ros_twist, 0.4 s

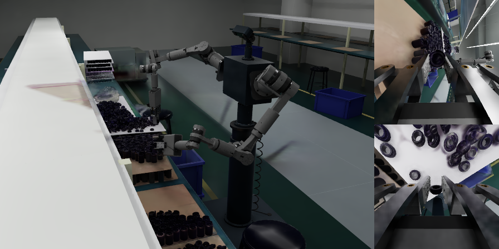R 393 -317 68, -1 0 -100, -62 -78 1, 22. L 521 170 119, 24 -91 -34, -17 -38 91, 26. Camera 939 1736 817, -32 -88 -34, -94 34 0

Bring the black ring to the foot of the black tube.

right_twist: {linear: {x: 0.090, y: 0.189, z: 0.138}, angular: {x: 0.12, y: -0.40, z: -0.01}}
right_gripper: {position: 0.018}
left_twist: {linear: {x: -0.003, y: 0.009, z: 0.010}, angular: {x: -0.62, y: 0.62, z: 0.56}}
left_gripper: {position: 0.020}
